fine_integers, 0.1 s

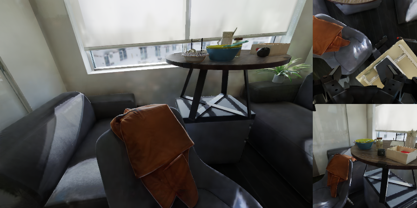R 327 -6 314, -1 -1 -100, -67 -74 1, 85. Camera 180 516 133, 78 -42 -46, -50 -86 -6
32739,-575,31359,29245,-11231,-80,8498

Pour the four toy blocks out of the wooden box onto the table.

33030,-1564,31110,29134,-11985,-255,8498
